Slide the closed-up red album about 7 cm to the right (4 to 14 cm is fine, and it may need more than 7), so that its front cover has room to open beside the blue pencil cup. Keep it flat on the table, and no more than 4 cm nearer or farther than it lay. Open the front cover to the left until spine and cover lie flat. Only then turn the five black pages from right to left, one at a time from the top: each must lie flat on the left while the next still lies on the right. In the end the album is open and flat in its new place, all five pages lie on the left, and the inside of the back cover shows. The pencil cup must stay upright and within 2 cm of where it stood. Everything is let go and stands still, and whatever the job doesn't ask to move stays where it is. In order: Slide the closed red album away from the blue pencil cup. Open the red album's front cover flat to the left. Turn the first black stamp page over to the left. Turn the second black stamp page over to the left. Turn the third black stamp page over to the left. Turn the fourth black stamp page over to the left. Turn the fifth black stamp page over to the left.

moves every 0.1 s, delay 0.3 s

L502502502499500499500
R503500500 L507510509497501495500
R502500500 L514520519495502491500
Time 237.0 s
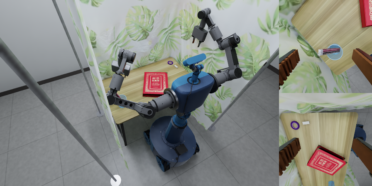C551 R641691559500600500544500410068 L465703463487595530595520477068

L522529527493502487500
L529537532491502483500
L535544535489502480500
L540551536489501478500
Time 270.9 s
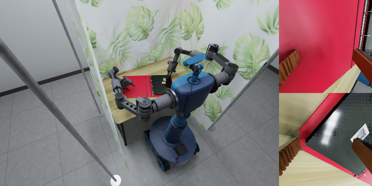C551 R589780546477594474437465431068 L484779498562576518577436503068

R500502499 L500501500
R500502499
L500501500
R500502500 L500502500
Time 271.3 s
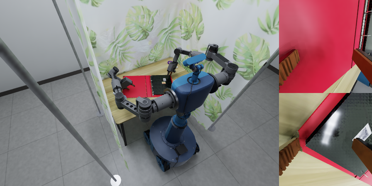C551 R589781545477594474437465431068 L484780498563576518577436503068

R500502500 L500502500
R500502500 L500502500
R500502500 L500502500
R500502500 L500502500
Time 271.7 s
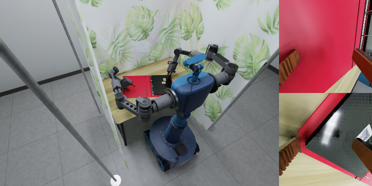C551 R589781546477594474437465431068 L484780498563576518577436503068

R500500500 L500500500
R500500500
hold
hold
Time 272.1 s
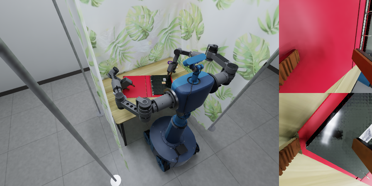C551 R589782546477594474437465431068 L484780498563576518577436503068

R500501500
R500502499
R500502499500499500500
hold
R500502501
R500502500
R500502500
R500502500
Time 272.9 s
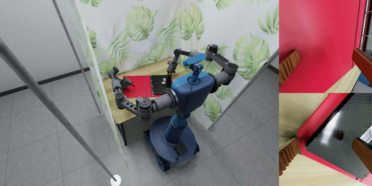C551 R589783546477594474437465431068 L484780498563576518577436503068

R500503500
R500502500
R500502500
R500500500
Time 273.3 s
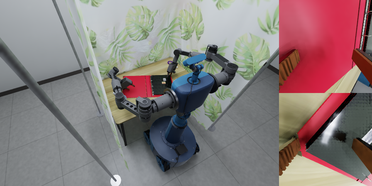C551 R589783546477594474437465431068 L484780498563576518577436503068

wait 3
R502490502
R504480504
R502487503
R499498500
R499501499
R499502499
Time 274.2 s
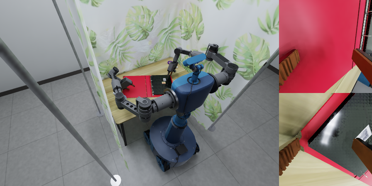C551 R590779547477594474437465430068 L484780498563576518577436503068

R499502499
R499502499
R499502499
R499502498
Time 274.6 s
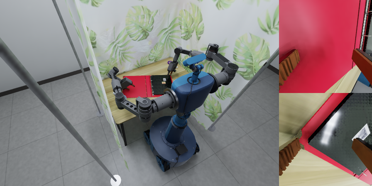C551 R590779546477594474437465430068 L484780498563576518577436503068

R499501499
hold
hold
hold
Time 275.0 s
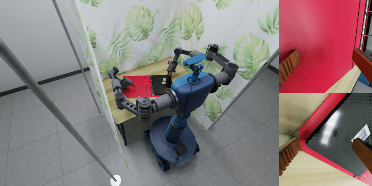C551 R589780546477594474437465430068 L484780498563576518577436503068

hold
R497500498
R495500496
R495500496499503501500
R495500498498507502500
R495494500496509502500
R497488502494511502500
